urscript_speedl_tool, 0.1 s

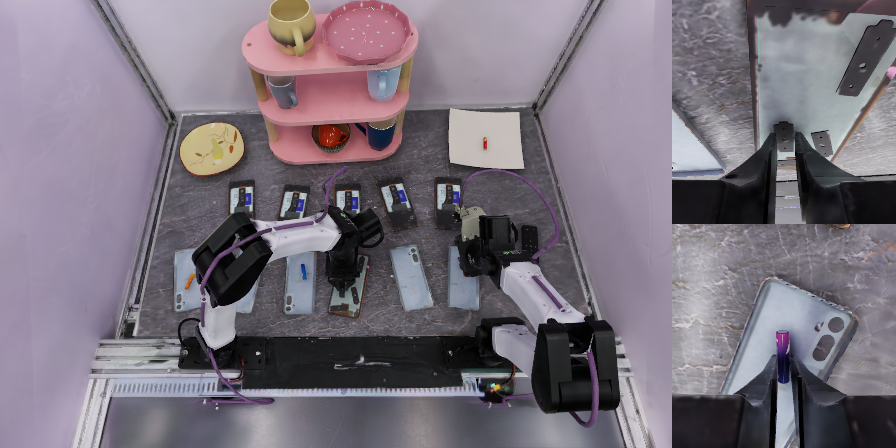R 280 968 381, -14 85 51, 96 0 27, 9. L -26 971 331, 0 100 1, 100 0 -7, 13. Camera 989, -4 89 46, 100 4 0

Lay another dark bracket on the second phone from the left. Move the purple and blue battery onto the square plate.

speedl(in_tool([0.059, -0.001, -0.082, -0.05, 0.02, 0.07]), a=5) # right
rq_move(255) # right
speedl(in_tool([-0.008, 0.003, -0.079, 0.04, 0.01, -0.02]), a=5) # left
rq_move(255) # left
